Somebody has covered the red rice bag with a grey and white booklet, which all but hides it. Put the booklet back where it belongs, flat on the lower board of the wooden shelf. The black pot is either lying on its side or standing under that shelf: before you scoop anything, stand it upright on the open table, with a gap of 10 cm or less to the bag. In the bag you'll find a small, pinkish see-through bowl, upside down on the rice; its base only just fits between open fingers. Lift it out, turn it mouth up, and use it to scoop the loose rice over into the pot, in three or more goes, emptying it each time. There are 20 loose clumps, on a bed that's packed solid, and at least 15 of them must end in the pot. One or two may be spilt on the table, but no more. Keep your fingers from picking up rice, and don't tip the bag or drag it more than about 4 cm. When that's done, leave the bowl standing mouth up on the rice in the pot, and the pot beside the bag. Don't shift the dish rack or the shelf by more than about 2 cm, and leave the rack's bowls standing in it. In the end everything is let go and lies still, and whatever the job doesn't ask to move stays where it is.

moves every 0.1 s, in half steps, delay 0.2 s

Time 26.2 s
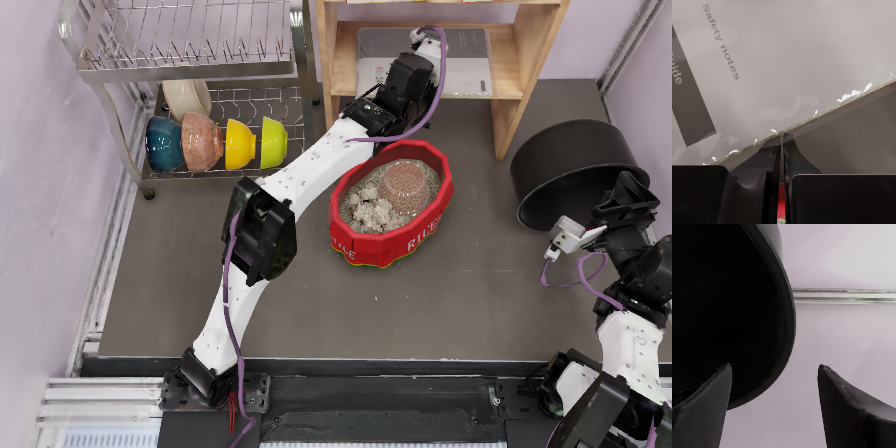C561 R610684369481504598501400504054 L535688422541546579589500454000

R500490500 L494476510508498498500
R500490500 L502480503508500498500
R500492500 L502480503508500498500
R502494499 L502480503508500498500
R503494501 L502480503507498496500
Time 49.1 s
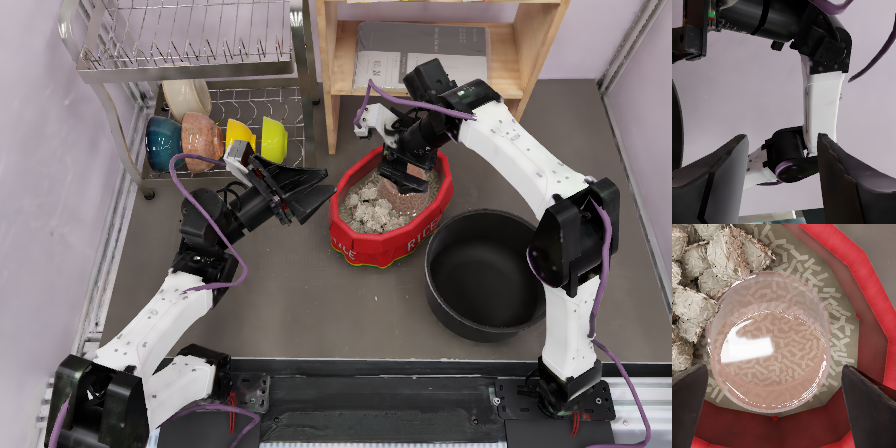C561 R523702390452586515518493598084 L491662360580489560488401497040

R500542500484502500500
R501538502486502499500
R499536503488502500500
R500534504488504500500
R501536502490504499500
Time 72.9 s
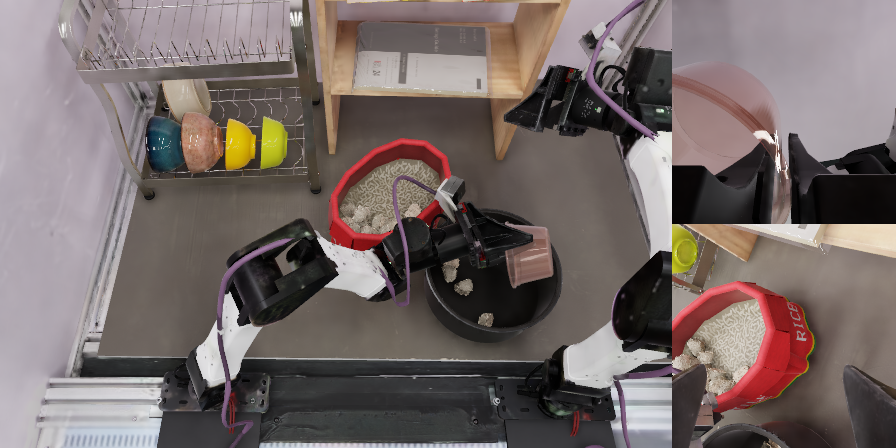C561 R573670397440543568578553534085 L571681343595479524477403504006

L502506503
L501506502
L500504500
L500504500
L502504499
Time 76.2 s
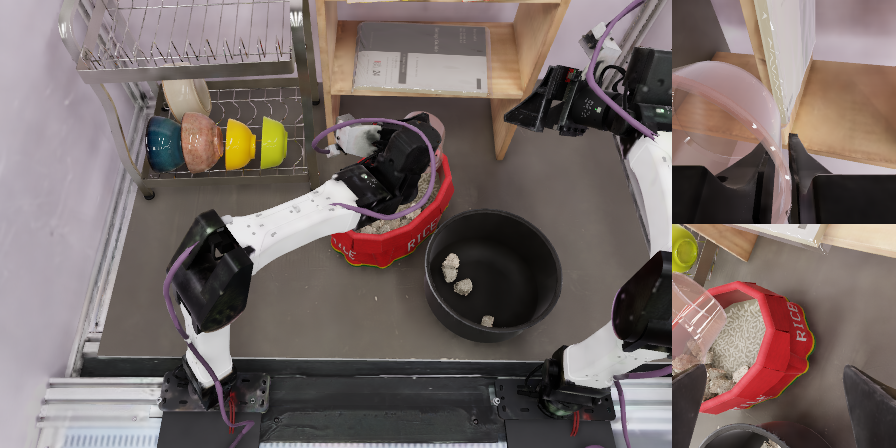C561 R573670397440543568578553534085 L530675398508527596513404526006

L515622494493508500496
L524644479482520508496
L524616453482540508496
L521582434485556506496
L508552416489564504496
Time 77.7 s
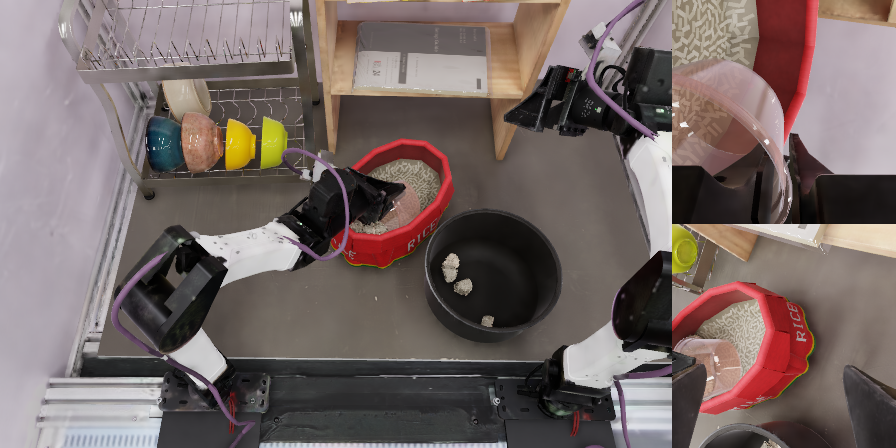C561 R573670397440543568578553534085 L520700378560538570531408524007

L415568490458460583494
L433560493457460584495
L449554496455466585494
L456550500451470582493
L457548495449476583494
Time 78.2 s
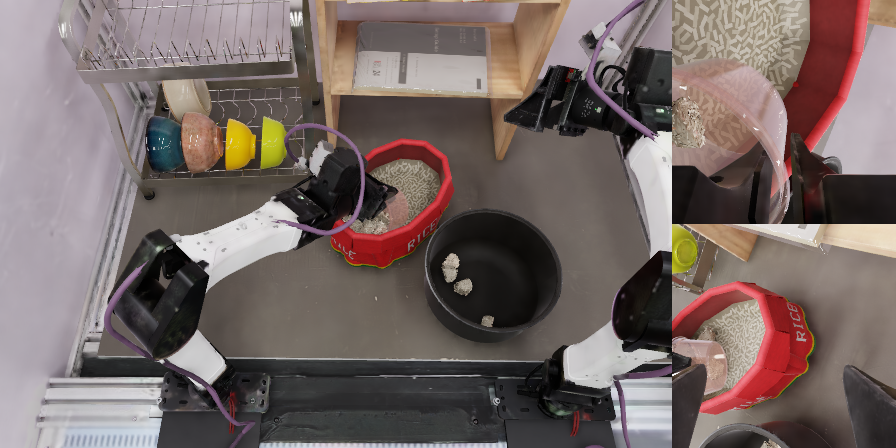C561 R573670397440543568578553534085 L519701379540565565554426540008

L456544493451482578494
L455540492452486575495
L466522497463496566495
L478504502471504561495
L497450495495526543495
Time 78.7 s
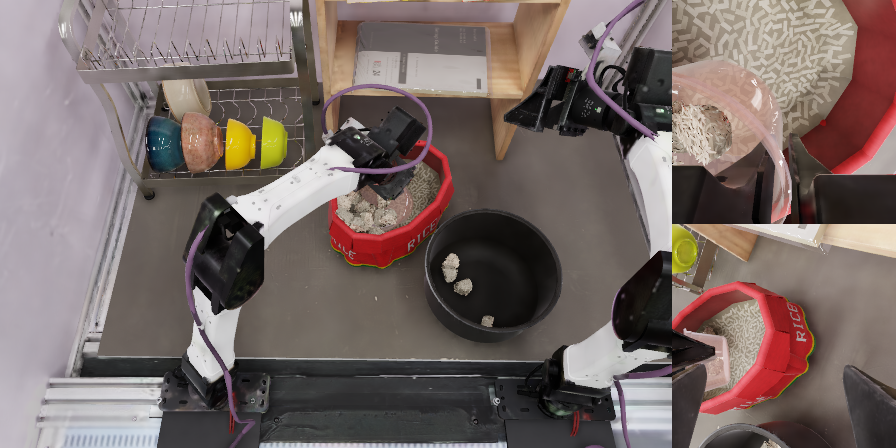C561 R573670397440543568578553534085 L523705384513585550569456557006

L513402487516546528495
L518374471528556516495
L535354465535562507495
L565368450537562499495
L589382434537562492495
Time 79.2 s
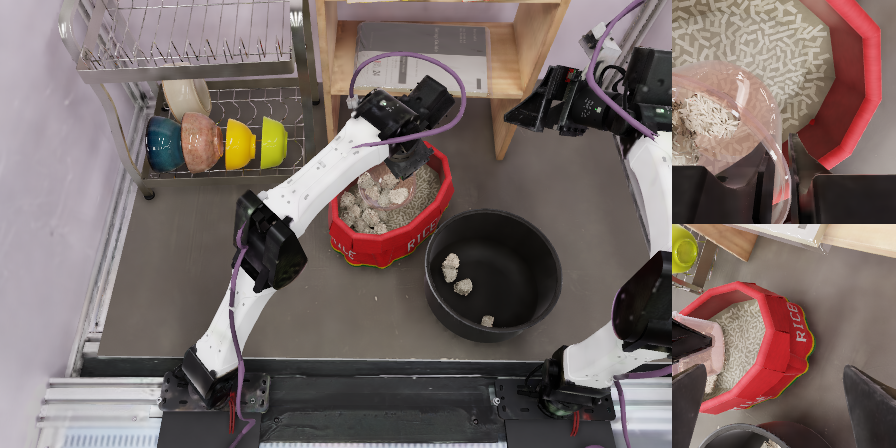C561 R573670397440543568578553534085 L529694387509585552586467539006

L604422408533564492495
L615442392530566492495
L616452385527568491496
L615450388527568486495
L610450391526570485495
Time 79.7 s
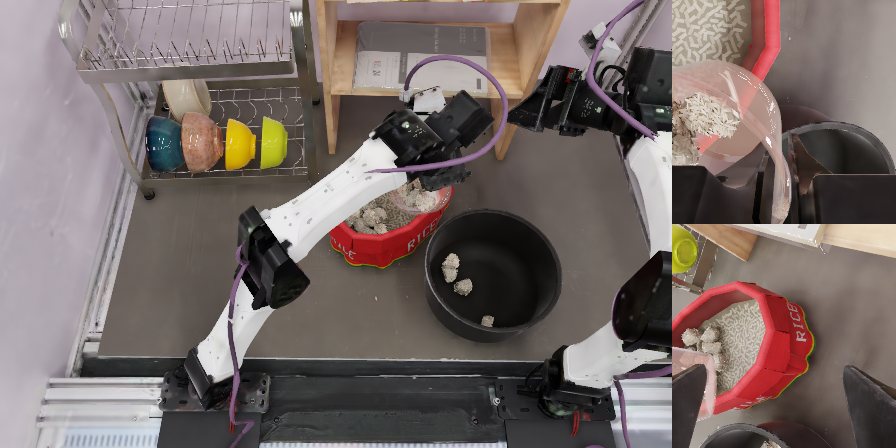C561 R573670397440543568578553534085 L544686373528578556594465502006

L602450390524570486496
L602442390524568481495
L605440387522568475496
L607438397514556461496
L606432409503544447496
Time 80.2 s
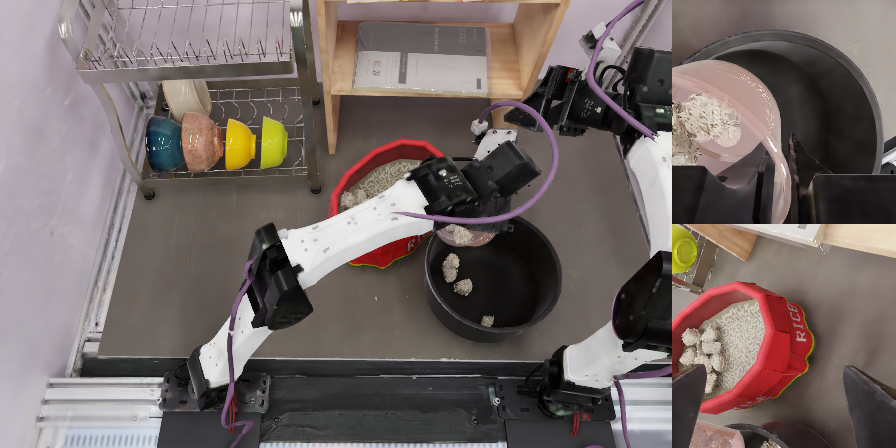C561 R573670397440543568578553534085 L565687350552572545584466457006

L590416444487522427496
L578392467475506408496
L557380487466494399496
L548370502462490392496
L538370513461488391496
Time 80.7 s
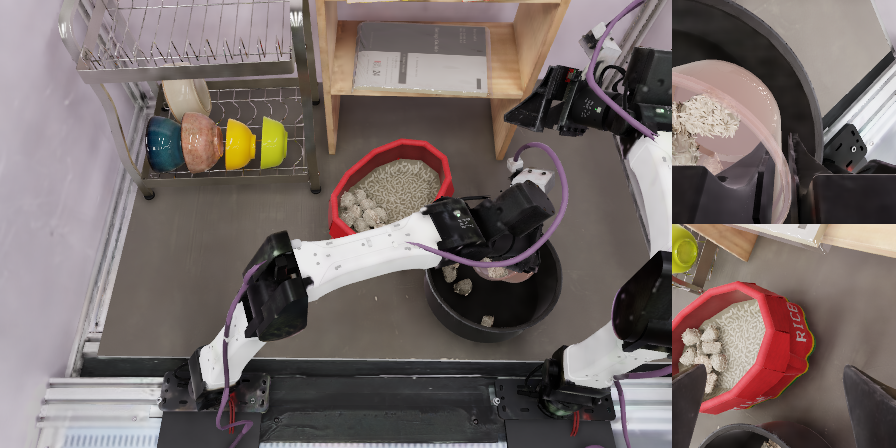C561 R573670397440543568578553534085 L576693337573562529567445450006

L530378515460488393496
L521388508461492395496
L511390503461496395496
L496372500466502395496
L481350500470506395496
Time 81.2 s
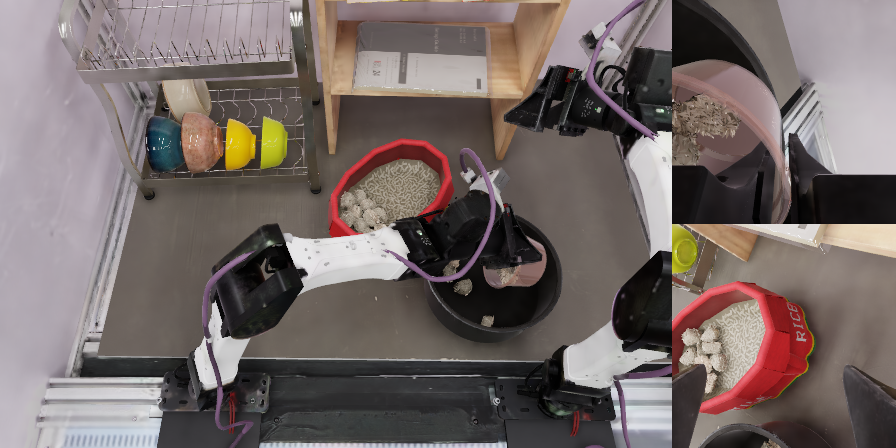C561 R573670397440543568578553534085 L577696341589535528542412476006

L472334503473508392496
L462334502476510393496
L464390503479508413496
L469456507477506434496
L482490501482506457496
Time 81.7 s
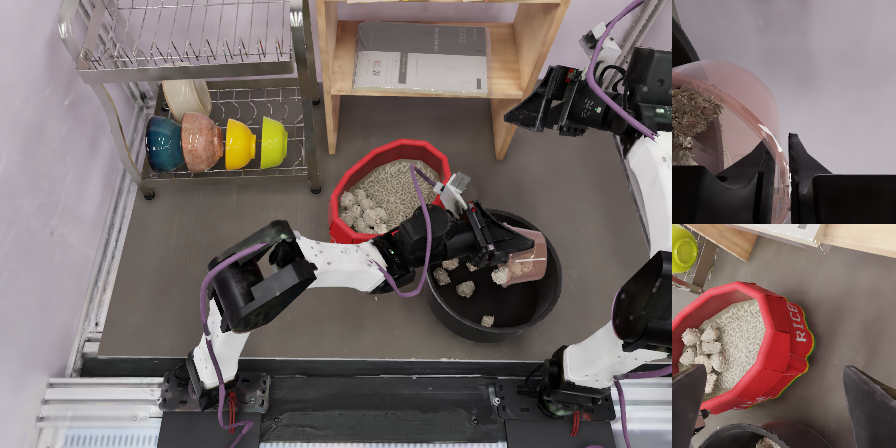C561 R573670397440543568578553534085 L572684344596495528497400494006

L489496497486506473496
L493474492495506480496
L495454491499506479496
L495460491501506483496
L496468493501506486496
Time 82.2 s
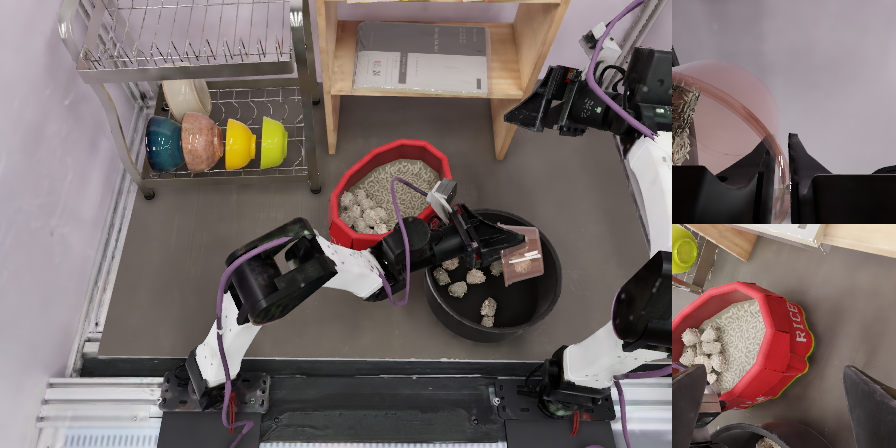C561 R573670397440543568578553534085 L571687345595486529484401502006

L498474492501504490496
L500482496500504493496
L501492497
L502496499
hold
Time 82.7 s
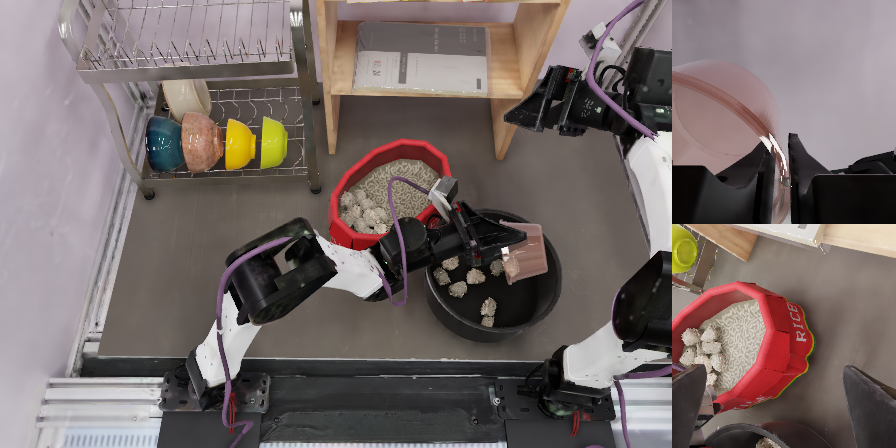C561 R573670397440543568578553534085 L570683344594480527478402503006

L502504503
L502504503
L502504503
L504504502
L504504502
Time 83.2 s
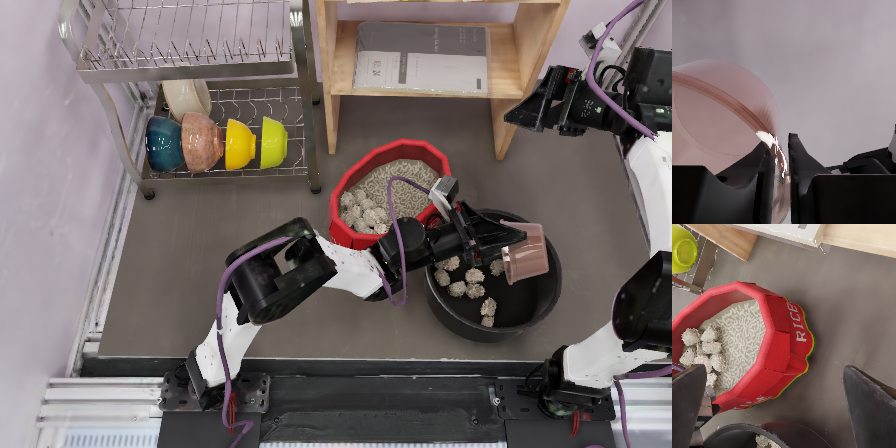C561 R573670397440543568578553534085 L570682344594479526477403503006

L504506502
L503508501
L501510502
L501508502
L500508500
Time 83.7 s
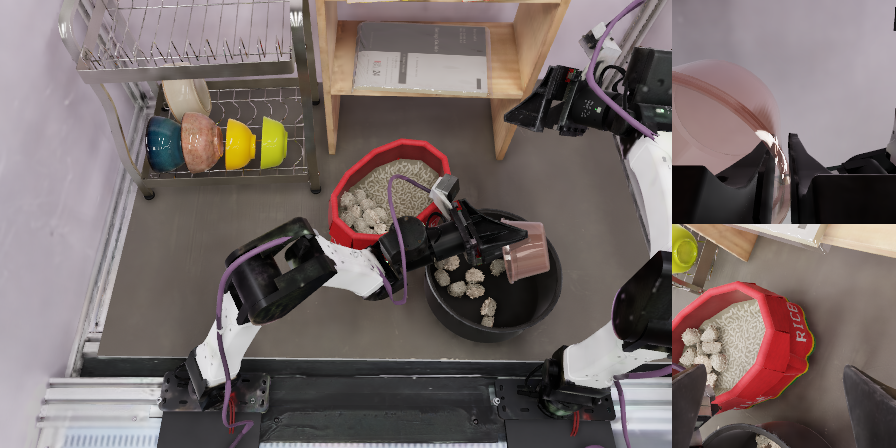C561 R573670397440543568578553534085 L570682344594479526477403503006

L500504500
hold
hold
L502510508496502533496
L505516516491504563496
L487474538494496564496
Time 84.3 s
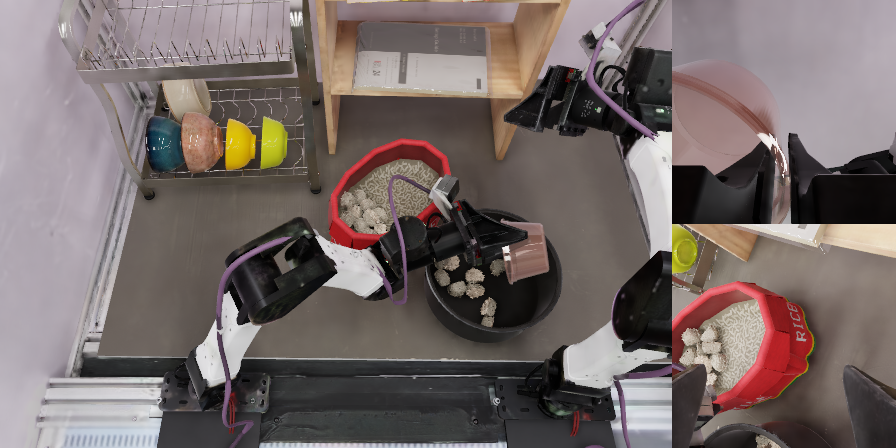C561 R573670397440543568578553534085 L570683345594481526479402504006

L464408554501488546496
L433402575506476529496
L412436591505466527496
L401486603498458532496
L396506611494454534496
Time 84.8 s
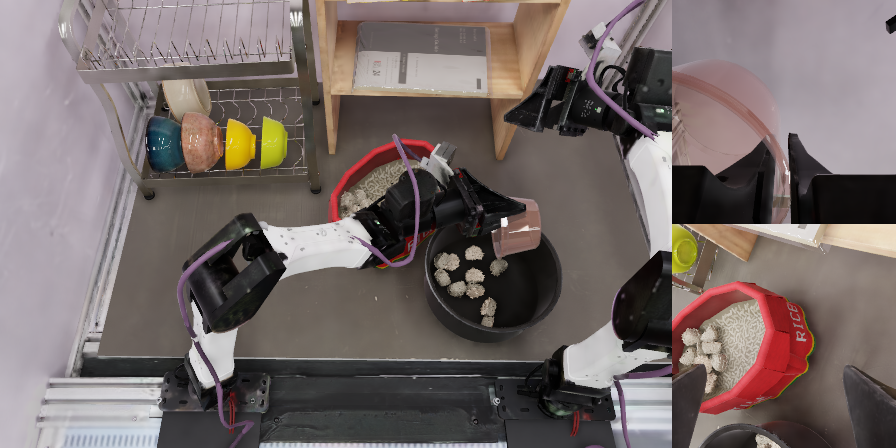C561 R573670397440543568578553534085 L565673356594507535506400505006

L391502611496452533496
L390486609498454529496
L389466610503454524496
L390456612506454522496
L405456598511460514496
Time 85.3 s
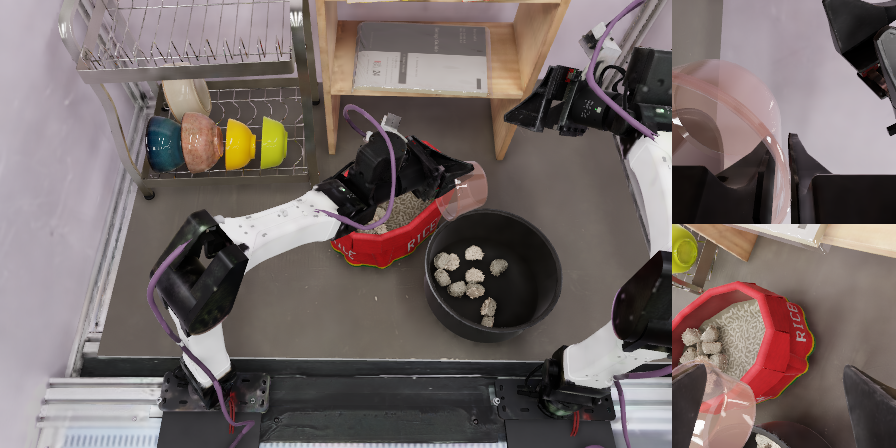C561 R573670397440543568578553534085 L546678380577528558524404514006

L420460585513466506496
L452486552515480498496
L476510526517490493496
L493540509515496491496
L498572501510500494496
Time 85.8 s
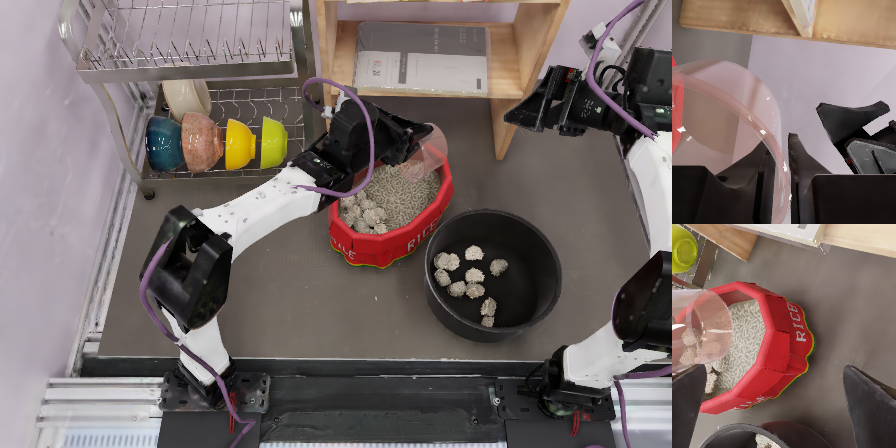C561 R573670397440543568578553534085 L533676396563529573526405515006

L488606507505494504496
L479630512498488513496
L439630506494470522496
L402618500491454528496
L380576485495444524496
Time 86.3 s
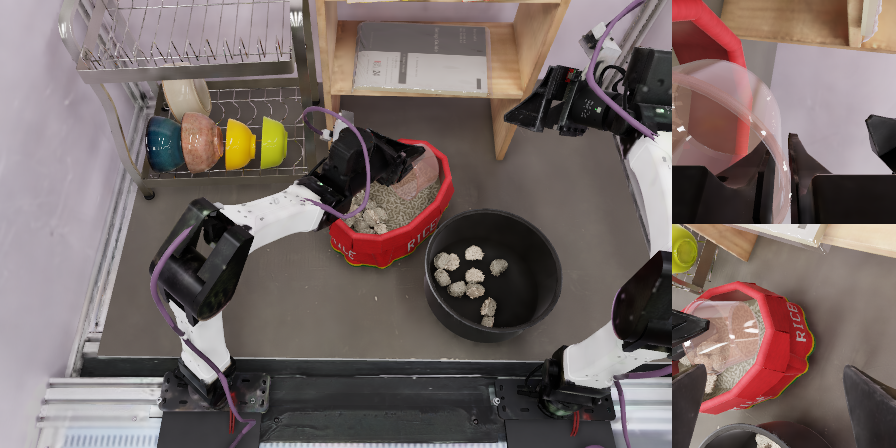C561 R573670397440543568578553534085 L531698395559535573531407519006

L363568472495438526496
L379572458483442522496
L406574451472448516496
L423580453478462534496
L432586445484476556496
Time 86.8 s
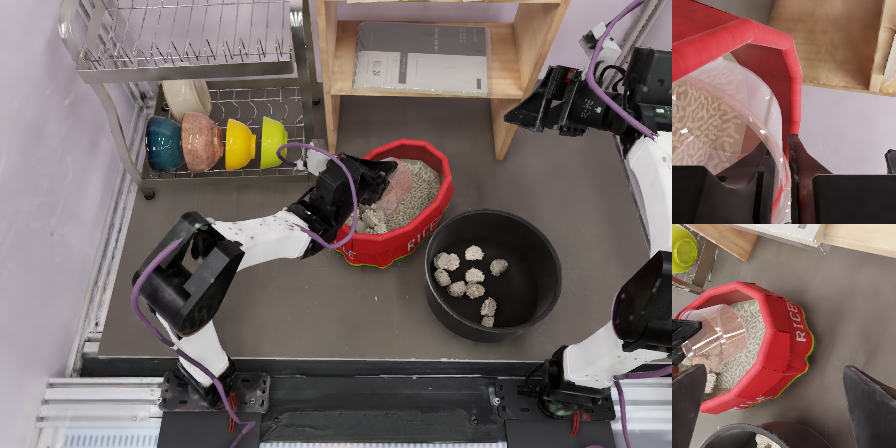C561 R573670397440543568578553534085 L517699392538532586525406524006

L438578439479474538496
L444572438471466517496
L444574433473474525496
L450576427480486544496
L457570428471486533496
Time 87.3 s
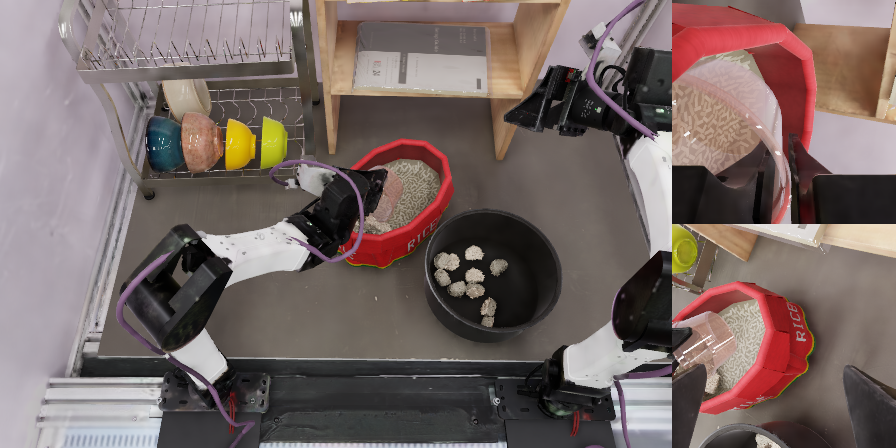C561 R573670397440543568578553534085 L513700388523536590523408531006

L462562427463482515496
L457560435460492531496
L453558437460508554495
L468546438458512543495
L476534440454508525495
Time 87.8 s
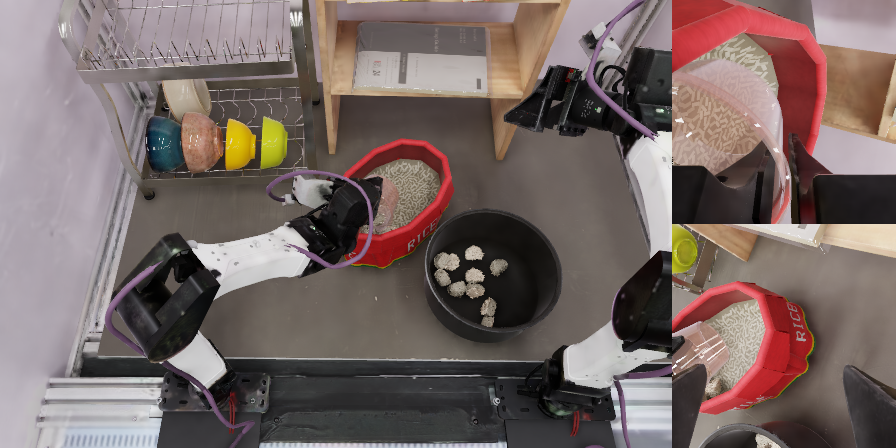C561 R573670397440543568578553534085 L511700383515543589523411539006

L477548434452534540495
L483560431449562558495
L490554448440552559495
L492552463433532556495
L493550483433514556495
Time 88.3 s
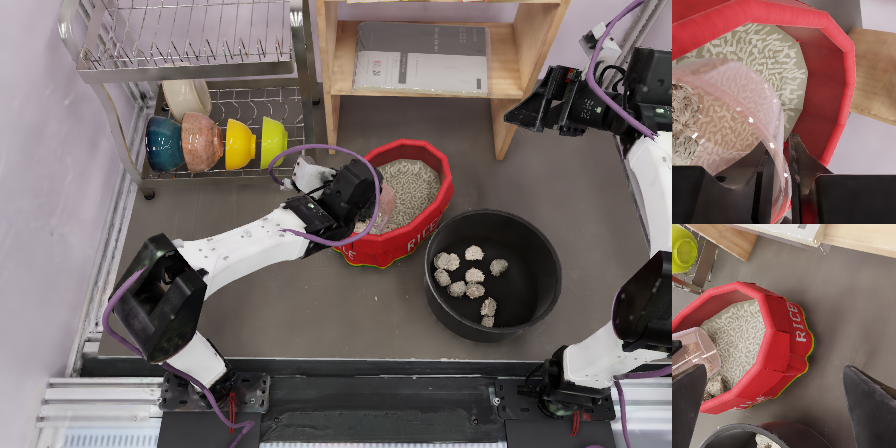C561 R573670397440543568578553534085 L512700380520562576545426549006

L492542491437506554496
L497536490441510554496
L501528490446512553496
L512504493462522546496
L522480494476532538496
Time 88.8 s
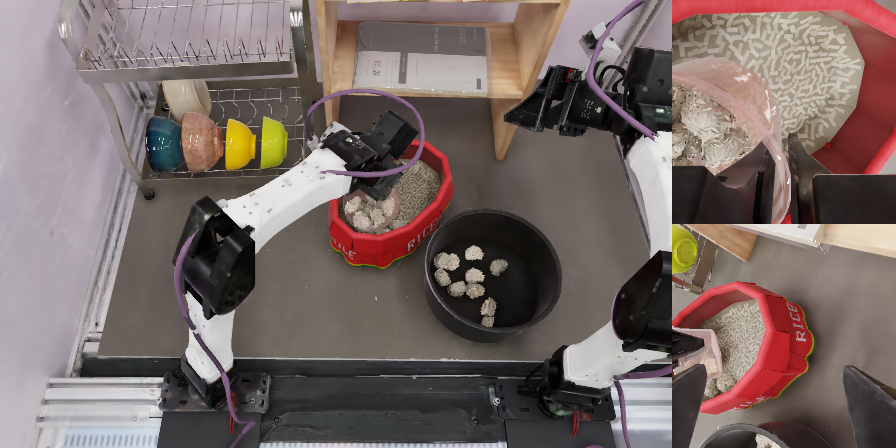C561 R573670397440543568578553534085 L517704385506584554563455563006

L524438481497546527496
L527400470513560518496
L527382456523564512496
L539372452529568506496
L563384437532566499496
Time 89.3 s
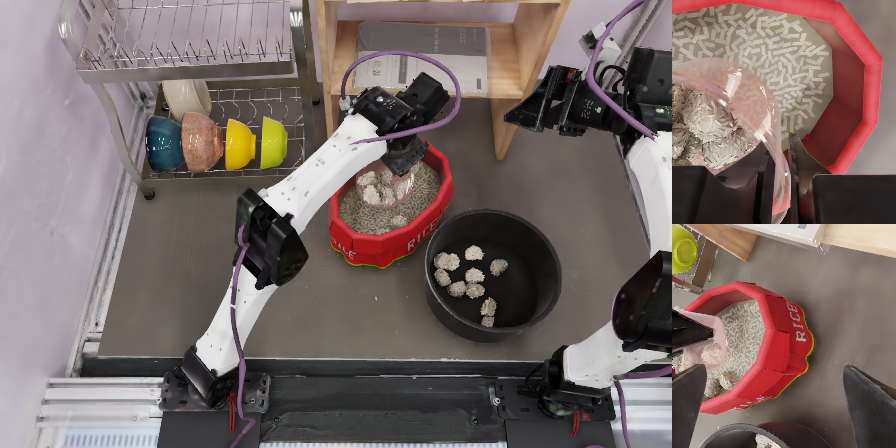C561 R573670397440543568578553534085 L525697390505587550580467551006

L583390425534566494496
L603408404533566490496
L616424389531568489496
L611446381529570490496
L608452385526570489496
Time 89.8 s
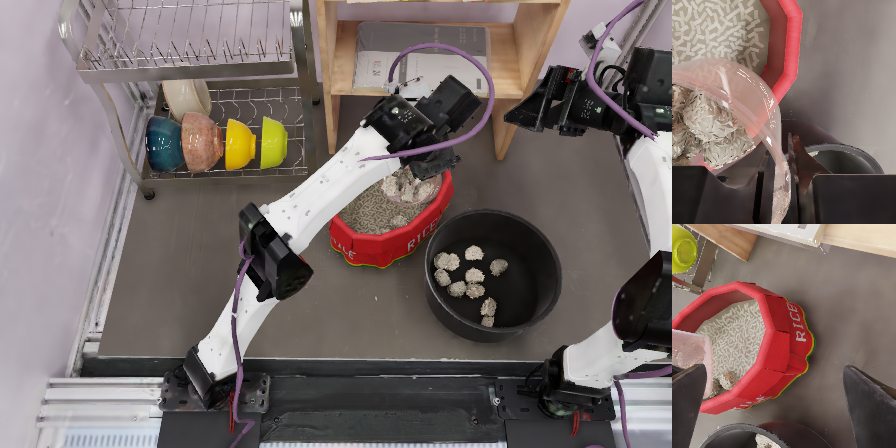C561 R573670397440543568578553534085 L542685376527579555593464507006

L599456388526568489496
L597446389527568486496
L597444389528566481496
L598444386526566478496
L600432401519554461496
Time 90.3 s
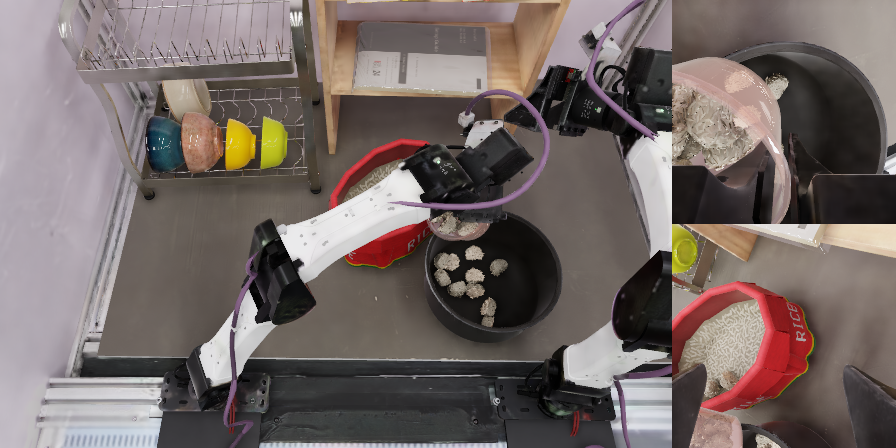C561 R573670397440543568578553534085 L560688356546576546588465469006

L602414417509540444496
L586406449492520423496
L570392470476504409496
L548384490467494401496
L539370507464488396496
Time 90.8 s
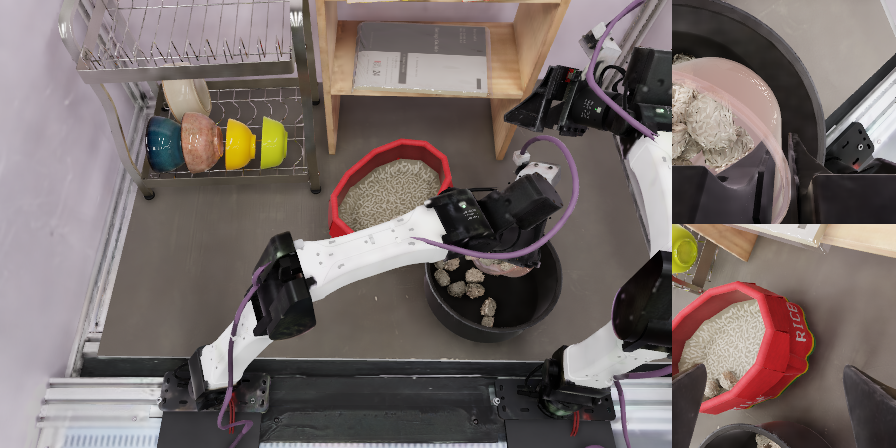C561 R573670397440543568578553534085 L575692338567567531571454446006

L528370516465486393496
L523376515465486393496
L513384506463490394496
L505388504464494396496
L489368502468500396496
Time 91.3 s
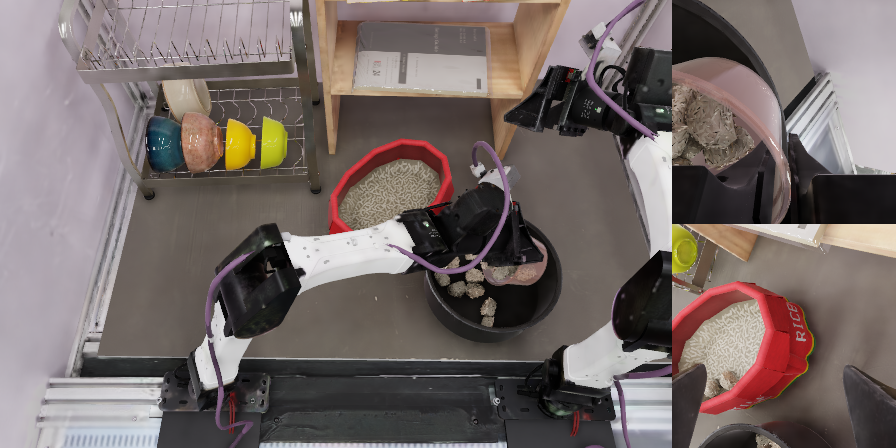C561 R573670397440543568578553534085 L578695341587541526548417471006

L476346503472502394496
L464334503475504391496
L453334500478506392496
L455390503480504412496
L463452508479504433496
